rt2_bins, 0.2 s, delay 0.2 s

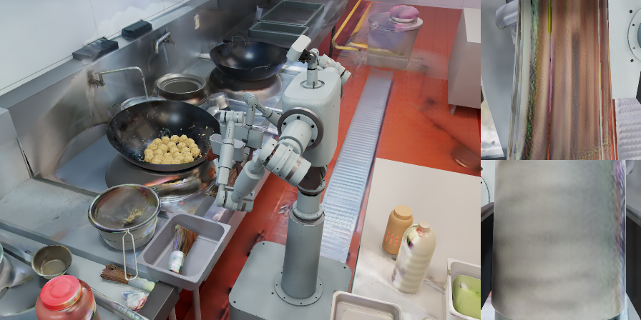R 335 -134 203, 3 29 -96, 99 -12 0, 53. L 352 -12 238, -1 -18 -98, -99 11 -1, 83. Camera -288 1453 1381, 31 -77 -56, -93 -37 0

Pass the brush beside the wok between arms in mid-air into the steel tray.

0 128 128 128 128 128 128 220 127 127 127 128 128 127 137
